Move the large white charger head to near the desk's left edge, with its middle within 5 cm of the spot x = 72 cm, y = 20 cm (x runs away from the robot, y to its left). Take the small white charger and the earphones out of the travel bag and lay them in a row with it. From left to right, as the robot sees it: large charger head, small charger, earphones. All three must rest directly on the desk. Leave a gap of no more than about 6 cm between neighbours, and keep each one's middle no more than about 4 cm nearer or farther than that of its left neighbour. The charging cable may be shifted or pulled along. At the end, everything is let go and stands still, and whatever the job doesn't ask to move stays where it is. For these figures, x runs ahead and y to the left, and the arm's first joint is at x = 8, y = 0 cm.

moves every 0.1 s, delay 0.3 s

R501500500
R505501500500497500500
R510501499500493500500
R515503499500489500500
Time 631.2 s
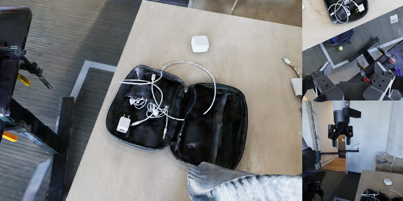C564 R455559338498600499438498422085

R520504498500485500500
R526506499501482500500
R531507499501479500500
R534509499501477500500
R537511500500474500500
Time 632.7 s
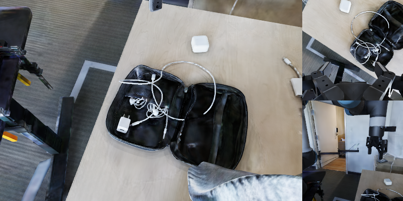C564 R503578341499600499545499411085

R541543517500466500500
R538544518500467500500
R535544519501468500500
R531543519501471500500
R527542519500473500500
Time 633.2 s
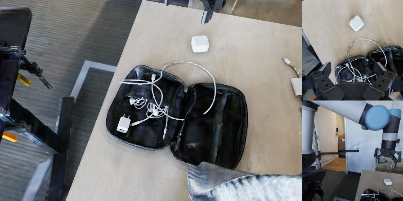C564 R523597348499600499585500448085

R524541518500475500500
R520538517500477500500
R517534515500479501500
R513530513500483501500
R510525511500486501500
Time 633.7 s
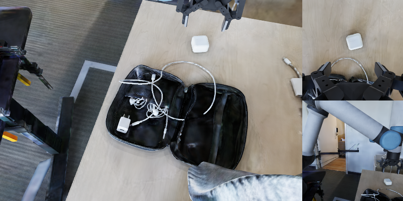C564 R536615356500600500599500488085

R506519508500490500500
R503511505500494500500
R501506502
R499503501
R499502501
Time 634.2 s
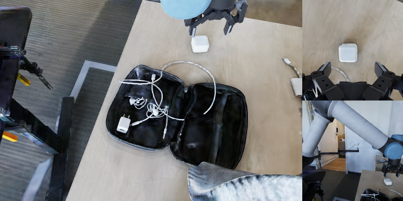C564 R541625361500600500600500509085

R499502501
R499502501
R499502500
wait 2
R496504502500500500481
R494508503500501500481
R493509504500501500482
R494508503
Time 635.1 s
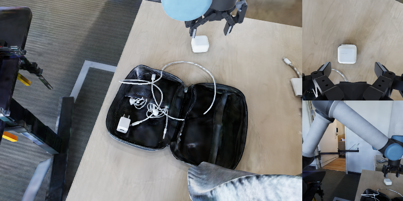C564 R541626361500600500600500509083

R494507503
R496505502
R497506501
R498507501
R497508501
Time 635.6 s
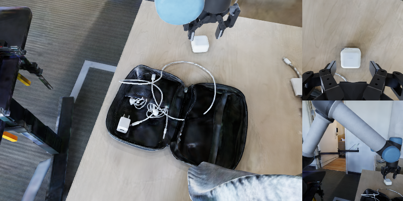C564 R538629363500600500600500509065

R498507501
R498507501
R498506501500501500500
R498506501
R498505500
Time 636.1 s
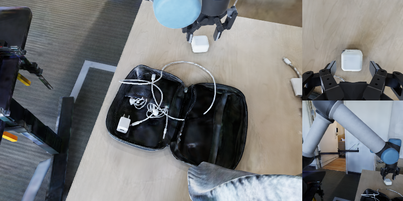C564 R538631363500600500600500509065

R498504500
R498503500
R499504500
R499504500
R499504500
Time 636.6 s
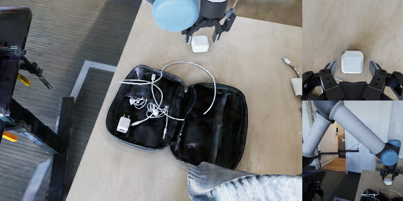C564 R537633363500600500600500508065

R499504500
R499504500
R499504500
R499504500
R499504500
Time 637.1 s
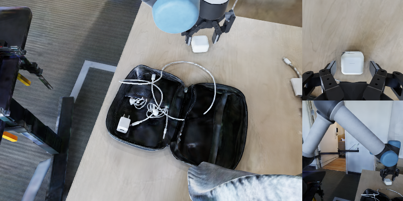C564 R538634363500600500600500508065

R499504500
R498504500
R498504500
R498503500
R499502500
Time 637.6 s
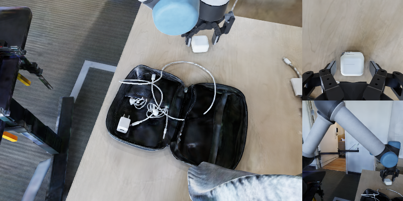C564 R538635363500600500600500508065

hold
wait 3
R500500500500500500460
R500500500500500500460
R500500500500500500460
R500500500500500500460
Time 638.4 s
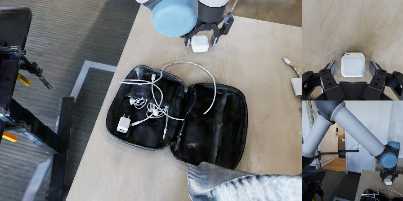C564 R537636363500600500600500508064

R500500500500500500460
R500500500500500500460
R500500500500500500460
hold
hold
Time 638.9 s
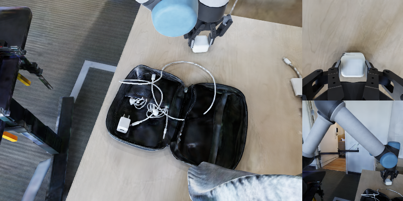C564 R537636363500600500600500508043

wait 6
R500493502
R499485503
R498482508
R498484511
R499489515
R499492515
R499494516
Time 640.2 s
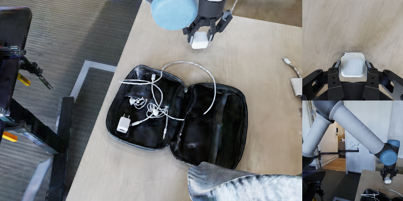C564 R536632366499600500600501508043

R499494516500501500490
R498494516
R498494516
R498495516
R498495516
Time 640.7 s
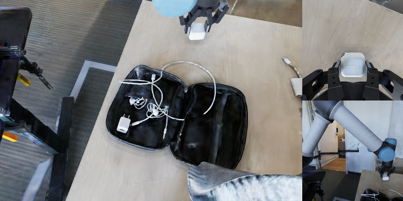C564 R534631373499600500600501507043

R499495511
R500495511
R499495512
R498495516
R498496516
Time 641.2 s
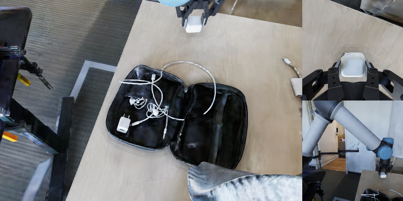C564 R533631378499600500600501507043

R498496516
R499496516500501499490
R499496515
R499496513
R499497511
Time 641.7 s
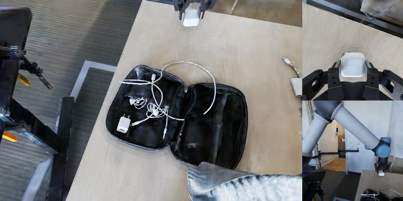C564 R531631386499600500600501506043

R501497508
R501498507
R501499507
R500500508
R500500507
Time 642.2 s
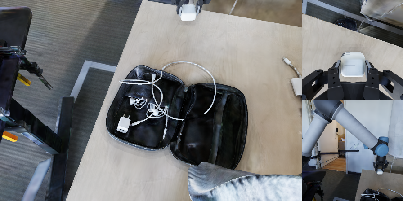C564 R530631390499600500600501506043

R501500506
R502499504
R502501503
R502501503
R502502503
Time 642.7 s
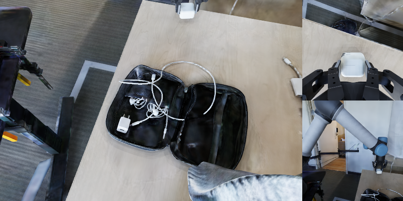C564 R529632393499600500600501506043

R501502502
R502502502
R501502502
R501502502
R501501501
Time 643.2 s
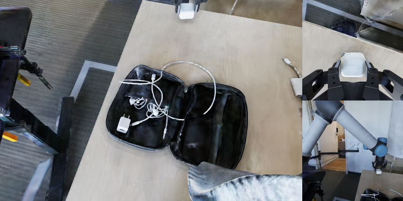C564 R529633394499600500600501506043

R501501501
R501501501
R501502501
R501502501
R501502501
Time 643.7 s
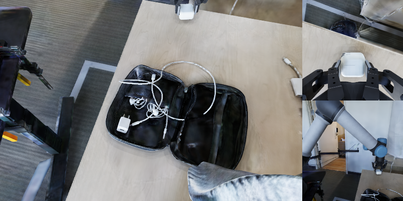C564 R529634394499600500600501506043

R501502501
R501502500
R501502500
R500501500
hold
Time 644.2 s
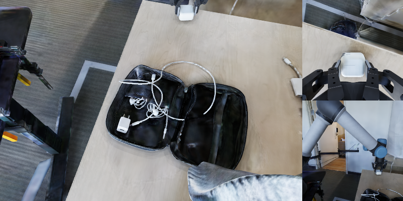C564 R529635395499600500600501506043

hold
hold
hold
R501499500500500500519
R501498500500500500519
R501496500500500500519
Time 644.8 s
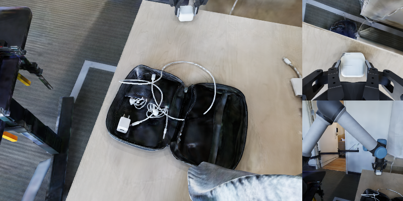C564 R529636395499600500600501506043

R501495500500500499513
R501485500
R501476500
R501460500
R501450501
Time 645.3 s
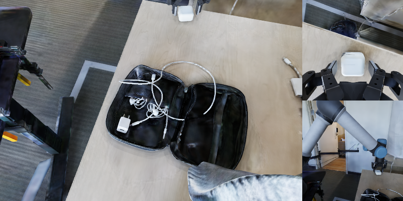C564 R529635395500600500600500506062

R502442501
R502442500
R502462500
R501482500
R501496500
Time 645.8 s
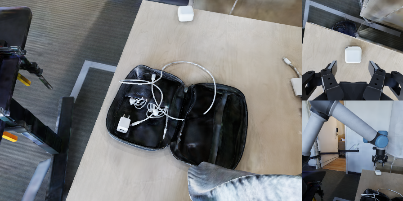C564 R529614395500600500600500506062

R501497500
R501497500
R501497500
R501498500
hold
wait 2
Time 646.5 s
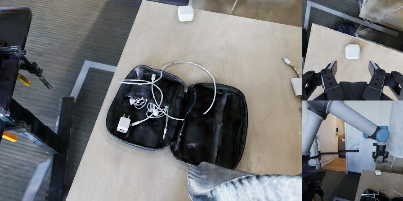C564 R529610395500600500600500506062

hold
R500500484499502501500
R497502443496505503500
R489506389493508506500
R472509347491511510500
R476506393494508507500
R461506389494509509500
R444507381494510511500
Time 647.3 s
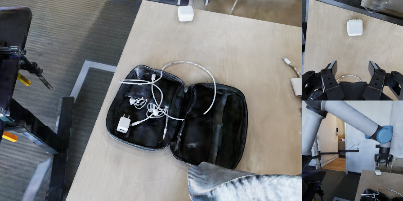C564 R526611361493600493600506497062

R449506397495509510500
R447504419497507509500
R447504433498506509500
R446504433499507509500
R474503472500503504500
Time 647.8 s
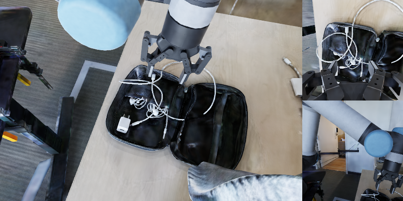C564 R507613317479597487597519483062

R492502494
R497502501
R498502500
R498502500
hold
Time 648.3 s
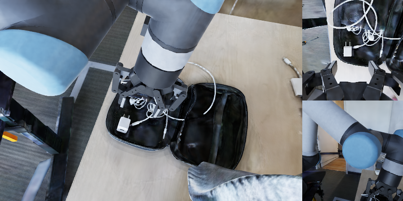C564 R494613300471595487594525478062

hold
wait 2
R496506500500500500480
R493511500500501500480
R491514500500501500481
R494511500
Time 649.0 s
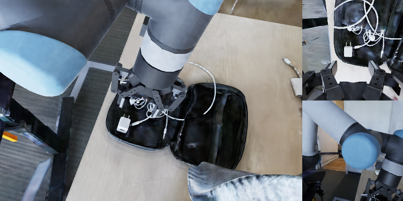C564 R493614300471595487594526478061

R494511500
R493513500
R492515500
R493514500
R493512499
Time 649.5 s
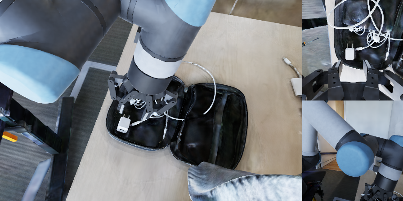C564 R490619300471595487594525477042

R494511499
R494510500
R496509500
R496508500
R497508499
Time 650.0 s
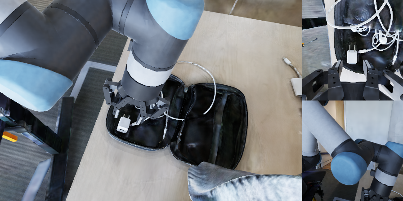C564 R487625300471595487594525477042

R497508499
R498507499
R498507499
R498506500
R498506500
